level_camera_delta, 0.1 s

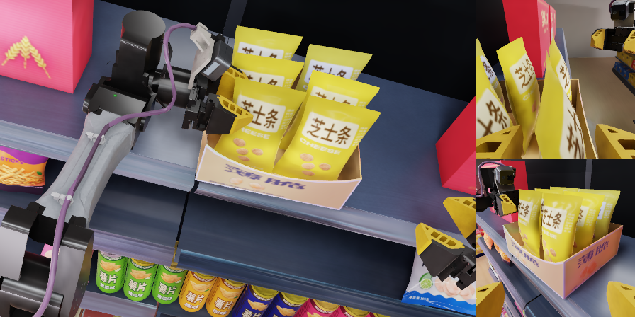R 424 556 403, -67 1 74, 74 1 67, 69. L 149 562 566, 100 0 -9, -9 0 -100, 47. Camera 984, 18 76 62, 97 -24 0

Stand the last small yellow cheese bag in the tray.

R500500500500500500501 L496501495498499500501
